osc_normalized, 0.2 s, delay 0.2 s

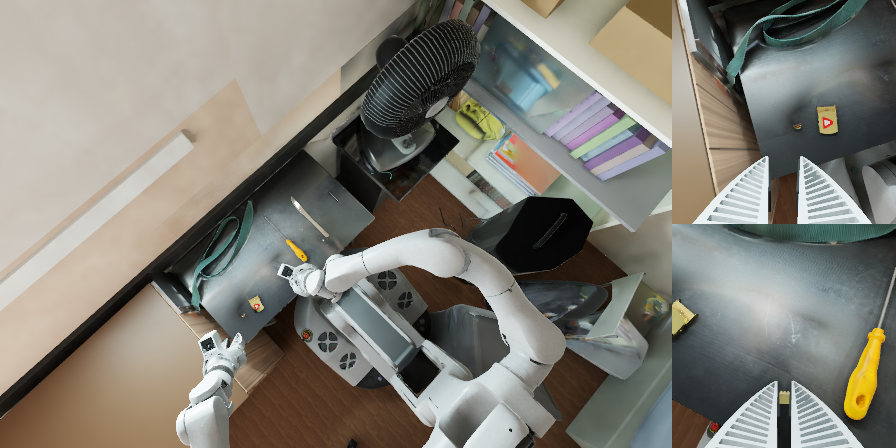R 588 85 19, 36 16 -92, 41 -91 0, 11. L 557 349 146, 30 -9 -95, -30 -95 -1, 28. Camera 415 35 1300, 15 -15 -98, -70 -71 0

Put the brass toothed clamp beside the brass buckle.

[0.000, 0.052, -0.001, -0.006, 0.001, 0.030, 0.82, 0.000, 0.000, 0.000, 0.000, 0.000, 0.000, 0.51]
